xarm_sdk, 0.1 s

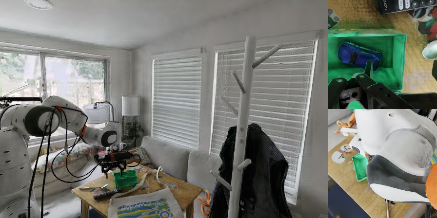R 468 193 55, 0 0 -100, -92 39 1, 79. Camera -54 -733 618, 71 70 -13, 70 -71 3
arm.set_servo_cartesian([468.0, 193.0, 54.7, 179.7, 0.1, -112.8])
arm.set_gripper_position(771)

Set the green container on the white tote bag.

arm.set_servo_cartesian([470.2, 193.1, 56.0, 179.9, -0.2, -112.8])
arm.set_gripper_position(772)
